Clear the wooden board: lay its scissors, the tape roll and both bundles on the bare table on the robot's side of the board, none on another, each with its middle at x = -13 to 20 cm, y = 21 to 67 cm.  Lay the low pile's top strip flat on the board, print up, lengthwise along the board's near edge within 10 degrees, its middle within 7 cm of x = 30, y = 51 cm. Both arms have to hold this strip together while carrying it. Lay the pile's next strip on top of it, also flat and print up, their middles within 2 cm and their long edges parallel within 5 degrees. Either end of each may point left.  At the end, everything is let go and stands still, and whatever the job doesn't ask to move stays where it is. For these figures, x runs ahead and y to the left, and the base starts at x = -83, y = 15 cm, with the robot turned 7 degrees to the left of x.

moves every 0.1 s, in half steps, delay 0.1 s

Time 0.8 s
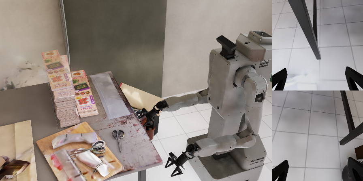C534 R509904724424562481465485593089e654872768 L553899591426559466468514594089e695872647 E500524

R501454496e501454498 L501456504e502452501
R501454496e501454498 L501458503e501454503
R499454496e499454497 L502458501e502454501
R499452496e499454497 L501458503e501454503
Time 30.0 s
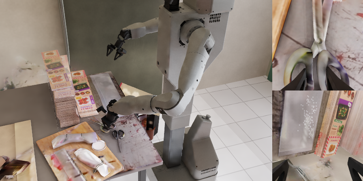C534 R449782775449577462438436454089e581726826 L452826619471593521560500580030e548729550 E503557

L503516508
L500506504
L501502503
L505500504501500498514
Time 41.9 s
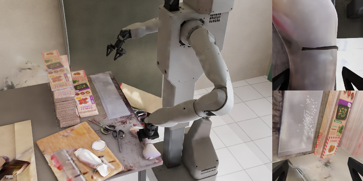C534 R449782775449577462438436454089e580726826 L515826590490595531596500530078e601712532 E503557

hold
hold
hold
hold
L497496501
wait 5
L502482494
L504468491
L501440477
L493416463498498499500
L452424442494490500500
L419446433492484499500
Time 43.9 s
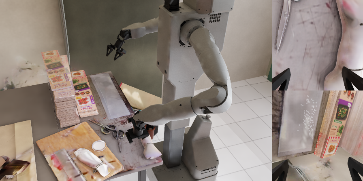C534 R449782775449577462438436454089e580726826 L491810570490597524589498546080e592711532 E503557

L373496440493478497505
L388506442493478491500
L369492439491478496500
L358480436492478499500
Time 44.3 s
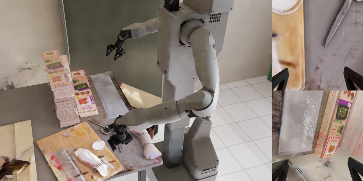C534 R449782775449577462438436454089e580726826 L469812556491598517580497560084e574718536 E503557

L359476437492478499500
L368480438492478499500
L402484460494484500505e412514542
L432486477496490500505e437510533
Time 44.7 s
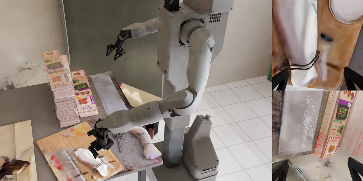C534 R449782775449577462438436454089e580726826 L444808543489599510570500571086e556721542 E503557

L470494499
L495504496
hold
hold
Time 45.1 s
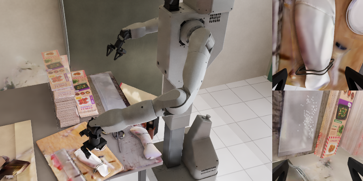C534 R449782775449577462438436454089e580726826 L440807543489599509569501572088e550722545 E503557

hold
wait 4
L499506502
L499514502
L497536501
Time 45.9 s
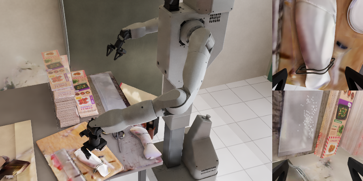C534 R449782775449577462438436454089e580726826 L440808541489599509568501573088e549723546 E503557

L494556509
L495564513
L495564517
L495554513
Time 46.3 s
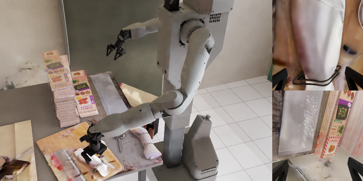C534 R449782775449577462438436454089e580726826 L439819542489599509569501573088e546727550 E503557

L494544510
L494528509
L497518507
L498506506
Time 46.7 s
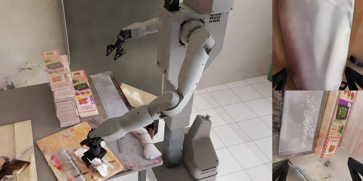C534 R449782775449577462438436454089e580726826 L439826543490599509569501573088e544731553 E503557

L497500503
L497500503
L499502504
L499502504
L499502504
L499502504500500500460
L497500503500500500460
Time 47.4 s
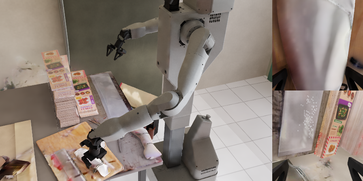C534 R449782775449577462438436454089e580726826 L439826543490599510568500573076e544731554 E503557

L497500501500500500460
L499500502500500500460
L500500500500500500460
L500500500500500500460
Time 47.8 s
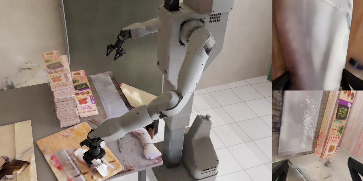C534 R449782775449577462438436454089e580726826 L439826543490599510568500573070e544731554 E503557

L500482500
L500464500
L501432498
L500404496
L494402483
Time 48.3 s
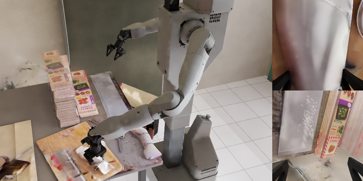C534 R449782775449577462438436454089e580726826 L440821547492599510569498572070e546729551 E503557

L489414478
L494450487
L500476496
L501488496
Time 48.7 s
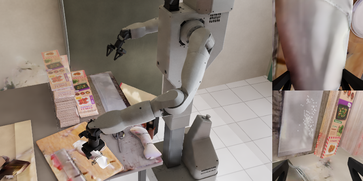C534 R449782775449577462438436454089e580726826 L438810544489599510568500573070e548724547 E503557

L503488499
L501490498
L500492500
L500492496
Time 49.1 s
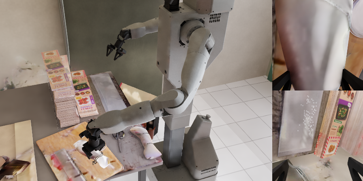C534 R449782775449577462438436454089e580726826 L439811545491599510569499573070e548724547 E503557

L500492496
L499494497
L496494499
L497494501
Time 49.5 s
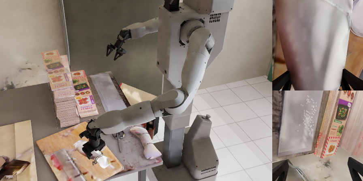C534 R449782775449577462438436454089e580726826 L439811544490599510568499573070e548724547 E503557

L497496501
hold
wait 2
L522496509500508500490
L543496517500516500490
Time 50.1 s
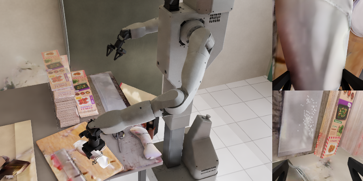C534 R449782775449577462438436454089e580726826 L439810545490599510569499572070e550723546 E503557

L589498530500530500490
L625504533498540499490
L650506539499546497490
L658508542499548497490
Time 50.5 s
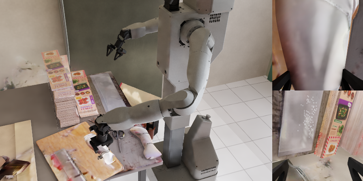C534 R449782775449577462438436454089e580726826 L456808553491599512585501553070e563719539 E503557

L654502545501550498490
L652500546501550498490e613468470
L633506538501542498490e596474480
L620522535499534497490
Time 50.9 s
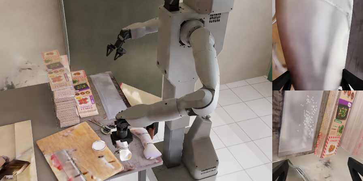C534 R449782775449577462438436454089e580726826 L483808562496599513598502521070e582714533 E503557

L577554522499520497490
L534570512501508498490
L510572506
L503560508
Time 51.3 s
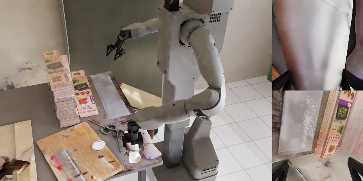C534 R449782775449577462438436454089e580726826 L494820563499599513599499514070e588715533 E503557

L501548507
L501542507
L505530504
L507520505
